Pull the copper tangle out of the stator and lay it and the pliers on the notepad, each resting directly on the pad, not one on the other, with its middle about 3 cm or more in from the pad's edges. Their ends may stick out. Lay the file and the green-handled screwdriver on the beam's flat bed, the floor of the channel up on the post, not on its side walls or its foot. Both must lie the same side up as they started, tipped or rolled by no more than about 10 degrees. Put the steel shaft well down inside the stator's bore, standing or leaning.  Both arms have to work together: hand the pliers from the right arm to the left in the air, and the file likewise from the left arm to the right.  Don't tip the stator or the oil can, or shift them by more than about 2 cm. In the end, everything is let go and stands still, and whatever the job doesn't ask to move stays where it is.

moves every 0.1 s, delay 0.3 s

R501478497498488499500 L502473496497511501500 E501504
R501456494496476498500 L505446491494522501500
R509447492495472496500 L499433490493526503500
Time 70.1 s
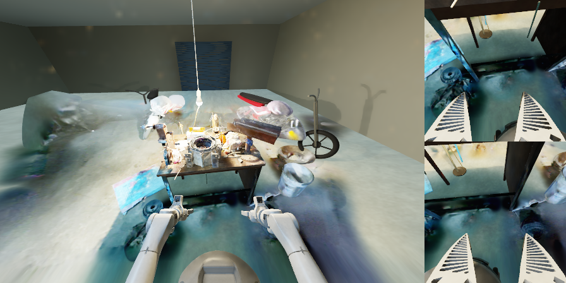C533 R564711350500587549600499502119e558606232 L450710353498585552600502500119e439606233 E500533

R511446493496472496500 L498432491493526504500
R511445495496471495500 L496432492496526502500
R510467498498483496500 L493459497496514504500
R512466500498484496500 L490455496494515507500e428413563
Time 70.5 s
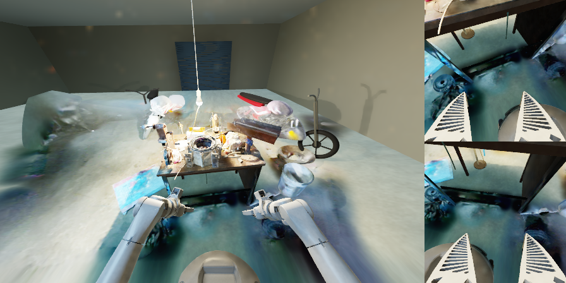C533 R563695347486590542595499533119e576606233 L454690349512589543596501471119e422600238 E500533

R503455495496477498500 L502440492491519507500e437397576
R509443499497472496500 L503421491491522508500e445381584
R510441504497474494500 L510412491491520509500e463384586
R508438508498476494500 L515406491492516510500e480389586
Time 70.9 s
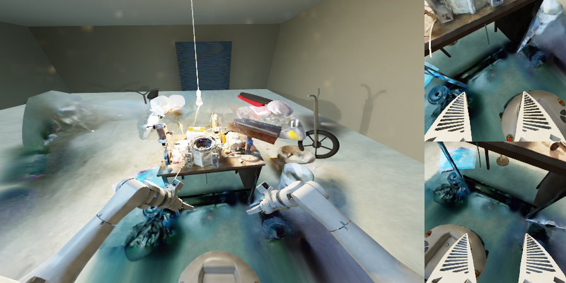C533 R563679344477592532580500560119e599598242 L458676346522591535587499450119e400584251 E500533

R505433518500480494500 L522402493493512511500e498402585
R502432522500483494500 L530399495494510511500e512408584
R500428528501484494500 L538397496495508511500e523395586
R500425533502485494500e508445553 L544394498496508511500e535376585
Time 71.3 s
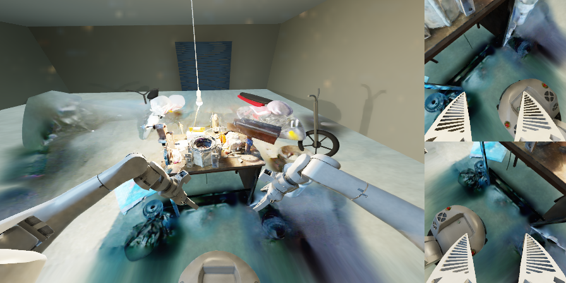C533 R564660342472595518556501583119e619582256 L468662342525594524576497435119e391564270 E500533

R497424534503486494500e502445550 L546396504496506512500e551365580
R496420536503485494500e500435547 L548401507496504513500e567362571
R496426545505486495500 L552414519496499514500e587370564
R495429551506487497500e493431537 L556429531497495515500e605383553
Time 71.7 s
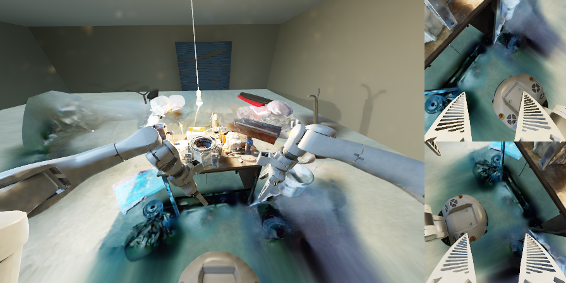C533 R562635346477597505532503595119e624561278 L484641337523596514568494427119e398541293 E500533

R496439564509490498500e488446532 L563449546498490515500e622407540
R497450573512492499500e484464527 L568467555500489513500e628441522
R496468569511494500500 L546484535501494507500e582471506
R497480566509495501500 L520494512e536484498
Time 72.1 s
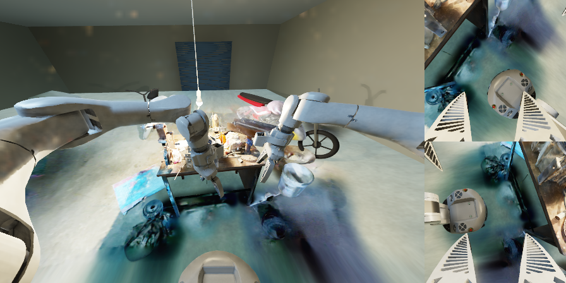C533 R561614359483598503515500599119e622541293 L503621339512599502570494429119e420512313 E500533

R499491539505497500500 L505497501
R499497513 L501497501
R499498503
R501499502
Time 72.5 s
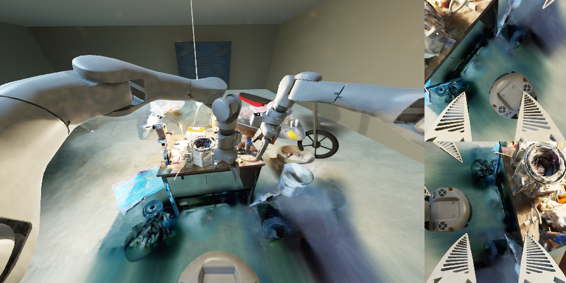C533 R560602384482597514508487599119e616533302 L517615350503600503575500434119e449498317 E500533

hold
hold
B505500501
B510500503
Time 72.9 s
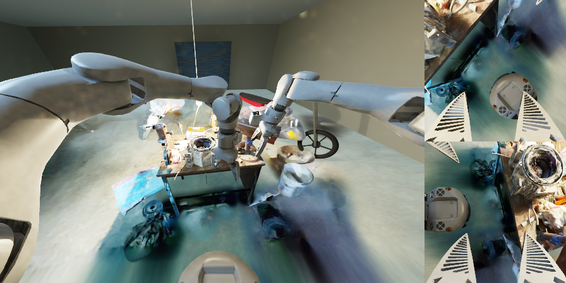C533 R560602386482597515507486599119e614533303 L517615350503600503575500434119e450498317 E500533

B515500505
B519499506
B521499506
B522499506
B522499506
B522499506
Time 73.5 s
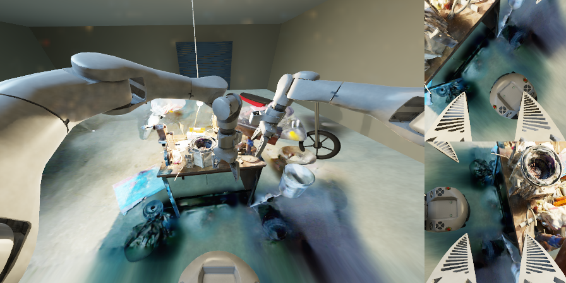C533 R560602386482597515507486599119e615533303 L517615350503600503575500434119e450497317 E500533

B522498506
B522498506
B522498506
B522498506
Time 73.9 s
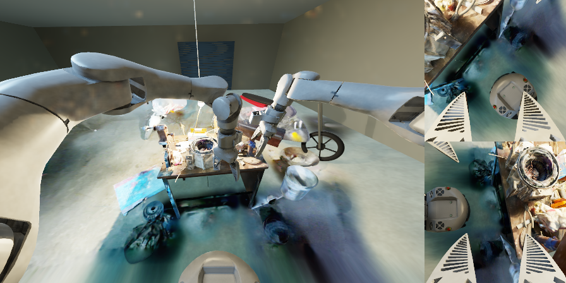C533 R560602386482597515507486599119e615533303 L517615350503600503575500434119e450497317 E500533

B522498506
B522498506
B522498506
B522498506
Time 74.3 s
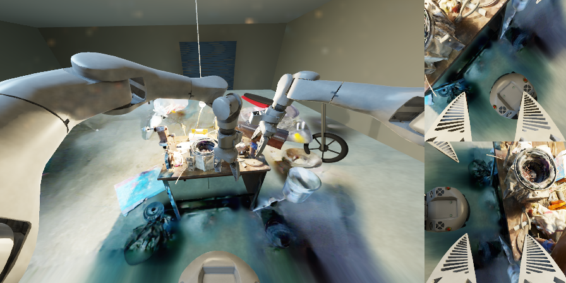C533 R560602386482597515507486599119e615533303 L517615350503600503575500434119e450497317 E500533

B522498506
B523498506
B523498506
B523498507
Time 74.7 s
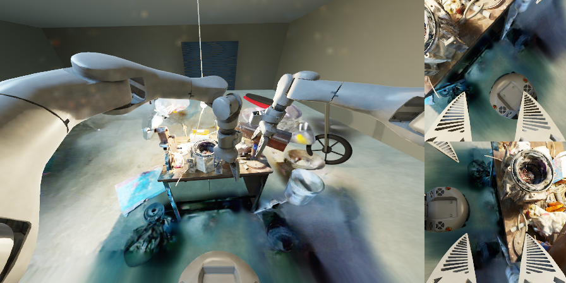C533 R560602386482597515507486599119e615533303 L517615350503600503575500434119e450497317 E500533

B522498506
B522498506
B522498506
B522498506
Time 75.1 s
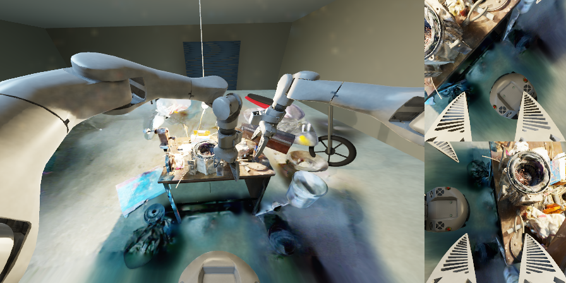C533 R560602386482597515507486599119e615533303 L517615350503600503575500434119e450497317 E500533

B522498506
B522498506
B522498506
B522498506
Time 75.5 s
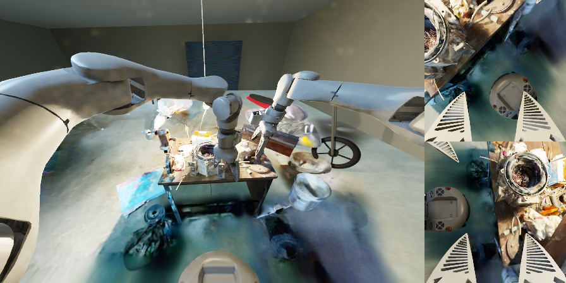C533 R560602386482597515507486599119e615533303 L517615350503600503575500434119e450497317 E500533

B522498507
B522498507
B522498506
B523499506
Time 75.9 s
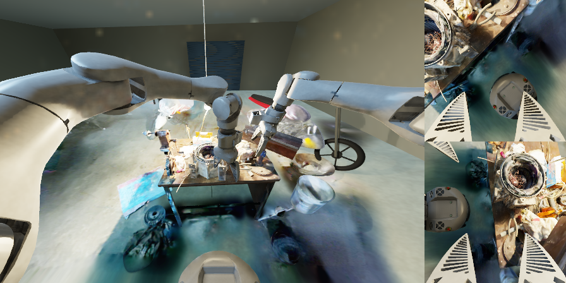C533 R560602386482597515507486599119e615533303 L517615350503600503575500434119e450497317 E500533

B523499506
B523499506
B523499506
B522499506
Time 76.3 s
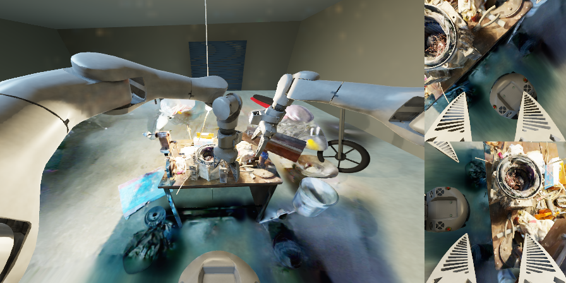C533 R560602386482597515507486599119e615533303 L517615350503600503575500434119e450497317 E500533

B522500506
B522500506
B522500506
B522500506
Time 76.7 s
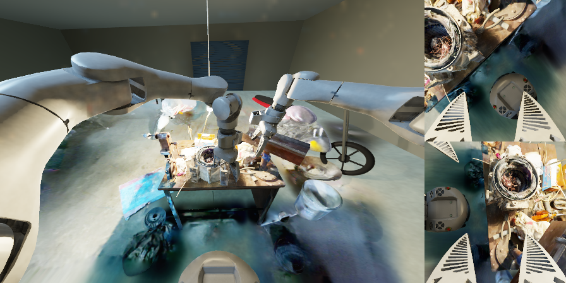C533 R560602386482597515507486599119e615533303 L517615350503600503575500434119e450497317 E500533

B523500507
B523501506
B523501506
B523501506
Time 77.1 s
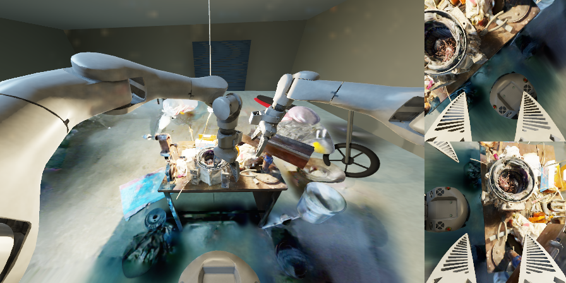C533 R560602386482597515507486599119e615533303 L517615350503600503575500434119e450497317 E500533

B522501506
B522500507
B522500506
B522500506
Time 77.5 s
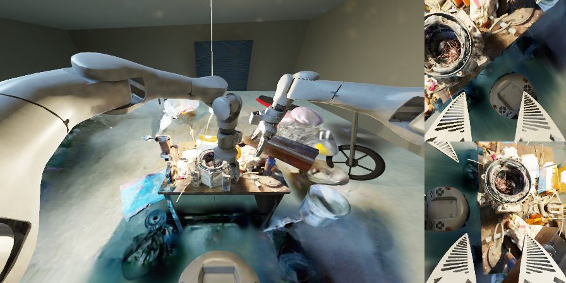C533 R560602386482597515507486599119e615533303 L517615350503600503575500434119e450497317 E500533

B522500506
B523501506
B523501506
B523501506
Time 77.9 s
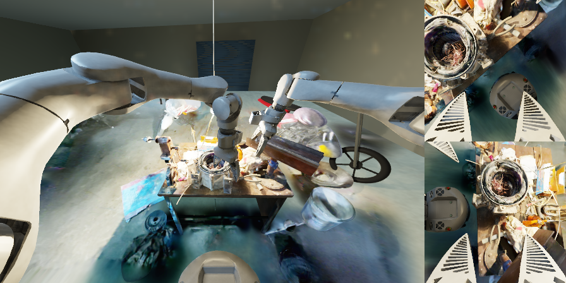C533 R560602386482597515507486599119e615533303 L517615350503600503575500434119e450497317 E500533

B523501507
B522500506
B522500506
B522500506
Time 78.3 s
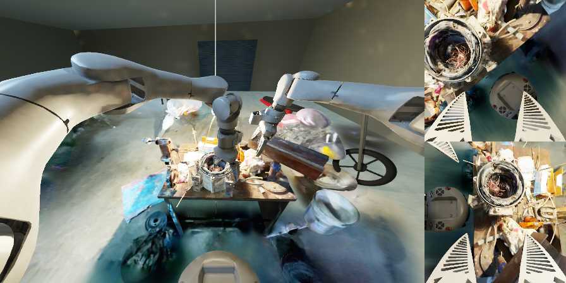C533 R560602386482597515507486599119e615533303 L517615350503600503575500434119e450497317 E500533

B522500506
B523501506
B523501506
B523501506
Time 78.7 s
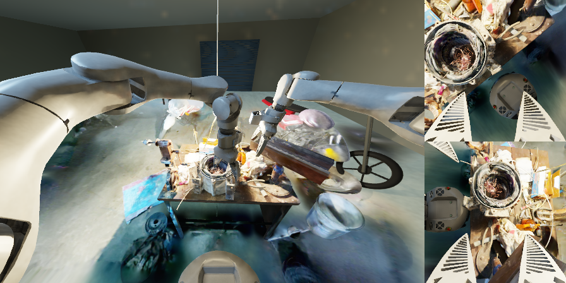C533 R560602386482597515507486599119e615533303 L517615350503600503575500434119e450497317 E500533

B523501506
B522500506
B522500507
B522500506
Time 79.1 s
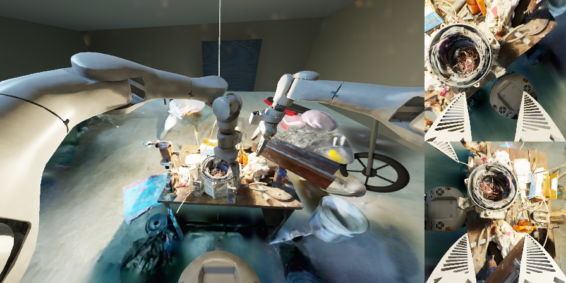C533 R560602386482597515507486599119e615533303 L517615350503600503575500434119e450497317 E500533

B522500506
B523500506
B523500506
B523501507
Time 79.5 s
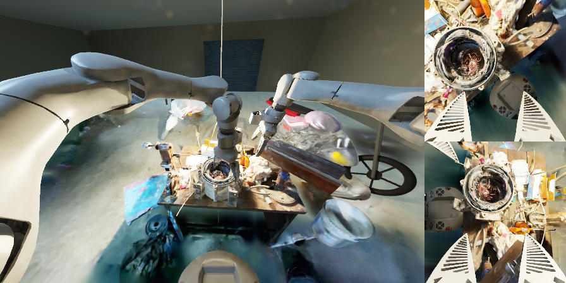C533 R560602386482597515507486599119e615533303 L517615350503600503575500434119e450497317 E500533

B523501506
B523501506
B522500506
B522500506
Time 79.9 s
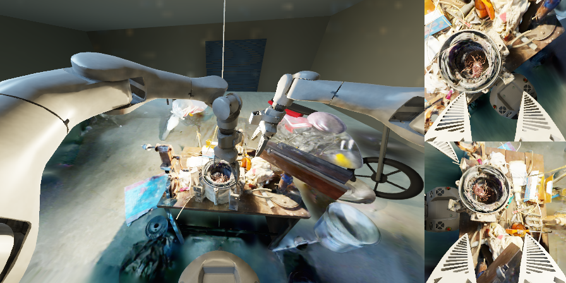C533 R560602386482597515507486599119e615533303 L517615350503600503575500434119e450497317 E500533

B522500506
B522500506
B523500507
B523501507
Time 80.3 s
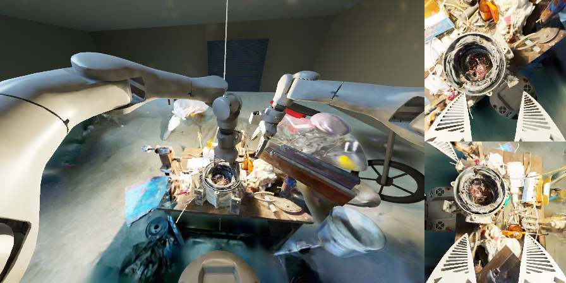C533 R560602386482597515507486599119e615533303 L517615350503600503575500434119e450497317 E500533

B523501506
B523501506
B523500506
B522500506
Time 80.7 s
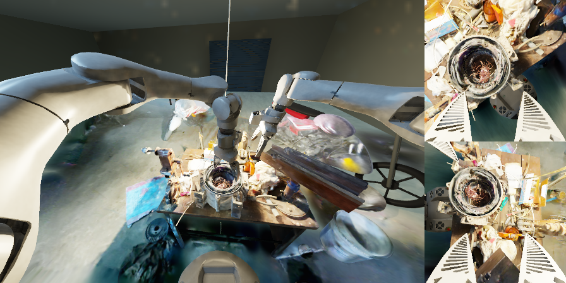C533 R560602386482597515507486599119e615533303 L517615350503600503575500434119e450497317 E500533

B522500506
B522500506
B522500506
B523500506
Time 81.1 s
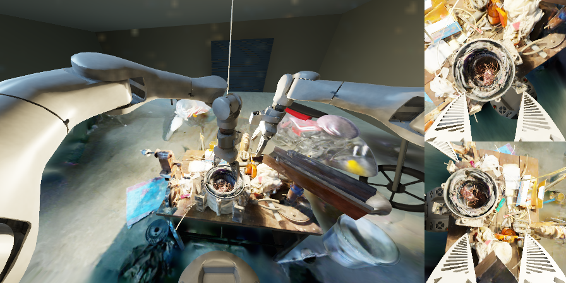C533 R560602386482597515507486599119e615533303 L517615350503600503575500434119e450497317 E500533

B523500506
B523500506
B518501504
B513501503
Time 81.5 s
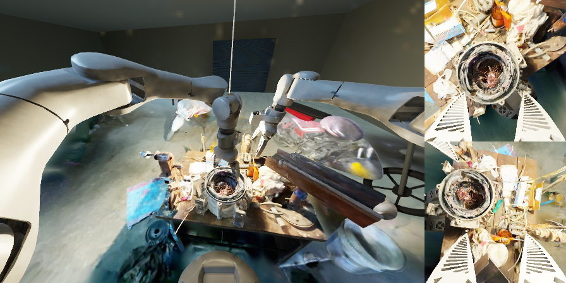C533 R560602386482597515507486599119e615533303 L517615350503600503575500434119e450497317 E500533

B508501502
hold
hold
hold
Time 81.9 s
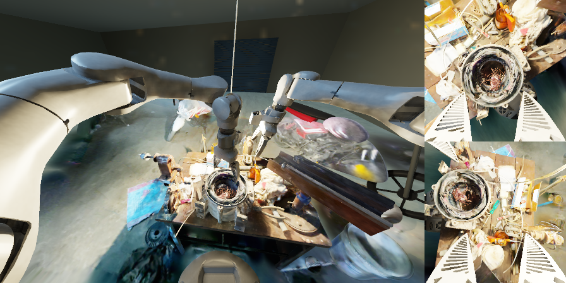C533 R560602386482597515507486599119e615533303 L517615350503600503575500434119e450497317 E500533

hold
B501498506
B500495511
B499493516
B499490519
B498488519
B498487520
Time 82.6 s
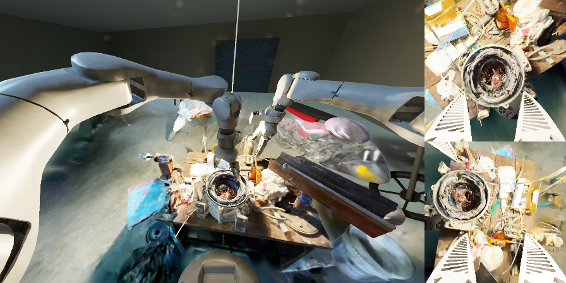C533 R560602386482597515507486599119e615533303 L517615350503600503575500434119e450497317 E500533

B498487520
B498487520
B498487520
B498487520
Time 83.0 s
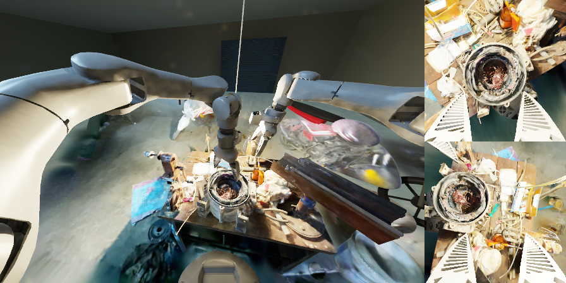C533 R560602386482597515507486599119e615533303 L517615350503600503575500434119e450497317 E500533

B497486520
B497486520
B497486520
B498486520
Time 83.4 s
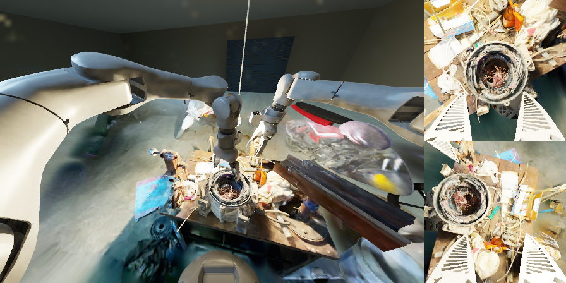C533 R560602386482597515507486599119e615533303 L517615350503600503575500434119e450497317 E500533

B498487520
B498487519
B498487520
B498486520
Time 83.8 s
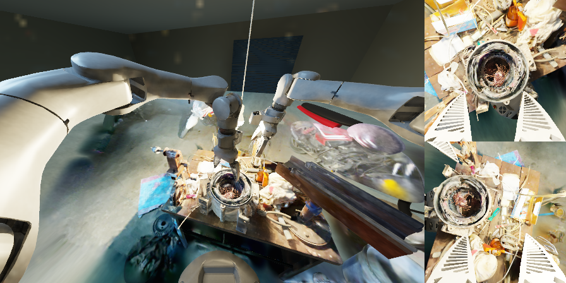C533 R560602386482597515507486599119e615533303 L517615350503600503575500434119e450497317 E500533

B498486520
B497486520
B498489514
B499492508
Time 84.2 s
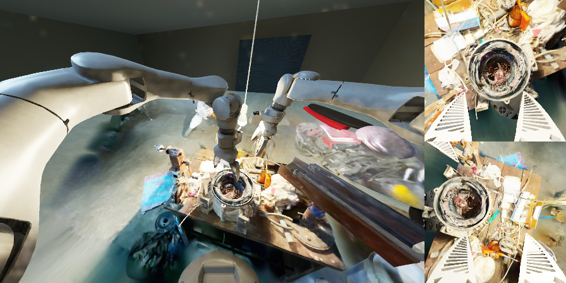C533 R560602386482597515507486599119e615533303 L517615350503600503575500434119e450497317 E500533

hold
hold
hold
hold
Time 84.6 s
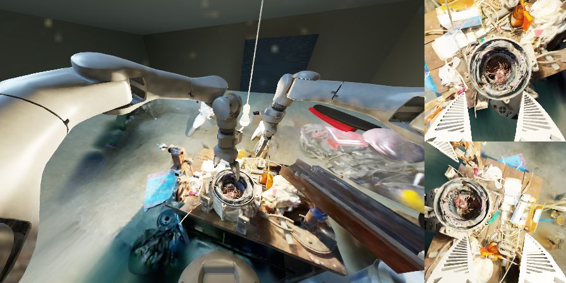C533 R560602386482597515507486599119e614533303 L517615350503600503575500434119e450497317 E500533

hold
R511514496495510503460 L506518503498501499460
R523528491490520505460 L511535506497503499460
R530536489488525507460 L512545504495503499460
R529536488488525507460e505507494 L513546503494503499483e531528505
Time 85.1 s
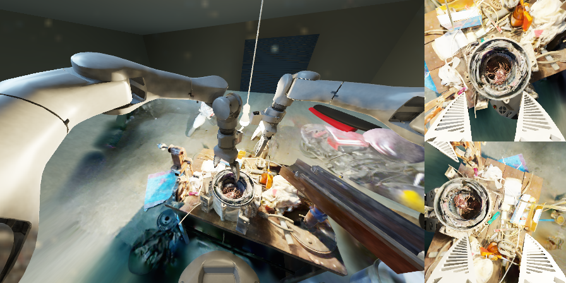C533 R560602386482597515507486599119e615533303 L517615350503600503575500434119e450497317 E500533

R529537488488525507460e504506495 L513547503494503499492e536528502
R529532492489524506472 L515542505496504499500
R523537491490521505487 L509527499497503500500
R516541491491518505500 L503512493
